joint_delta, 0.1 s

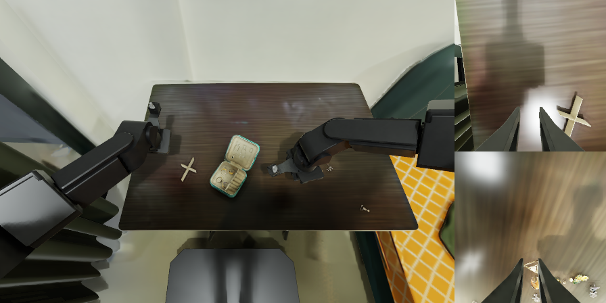R joints -57 36 101 -83 -35 39 49, 465 -189 58, -1 -2 -100, 97 25 -1, 16. L joints 25 -34 -50 89 46 34 -59, 558 230 88, 37 -3 -93, -8 -100 0, 21. Torso joints 21. Base. Camera 221 24 637, 50 0 -87, 0 -100 0

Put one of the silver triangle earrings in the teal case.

R495500497498497500500496 L500500500500500500500501 B500500500
